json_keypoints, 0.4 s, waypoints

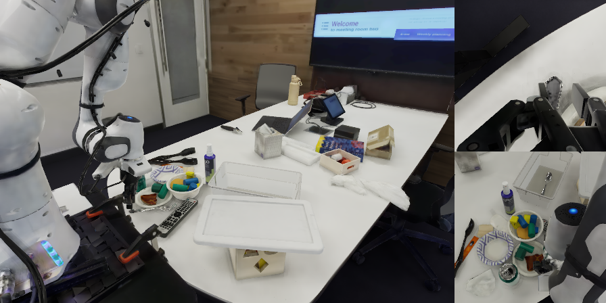R 296 228 41, -13 12 -98, 67 74 0, 33. Camera 0 -570 635, 65 62 -44, 69 -73 -1
{"arm": {"points": [311.0, 213.7, 158.6, 278.1, 208.5, 40.4, 313.3, 247.7, 40.6]}}

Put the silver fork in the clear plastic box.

{"arm": {"points": [306.3, 215.0, 125.0, 273.4, 209.8, 6.7, 308.2, 249.0, 6.9]}}
